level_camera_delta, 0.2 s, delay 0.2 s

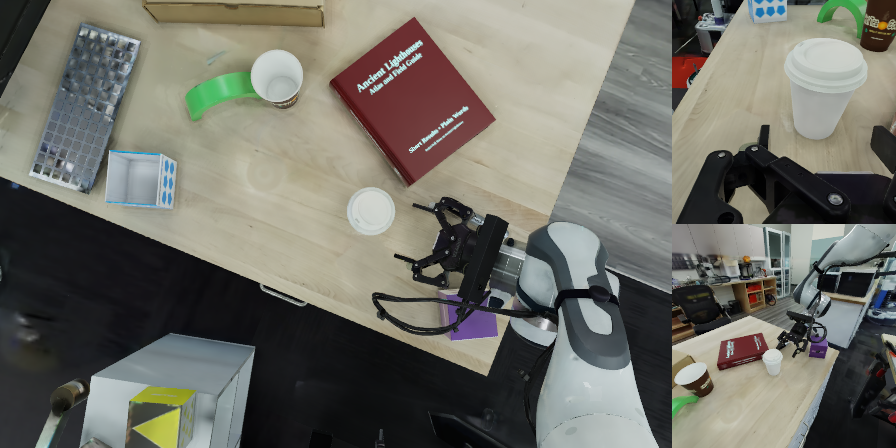R 122 964 24, -85 43 31, 35 0 94, 88. Camera 1026, 0 100 4, 100 0 0

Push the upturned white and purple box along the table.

R494514511500503500500
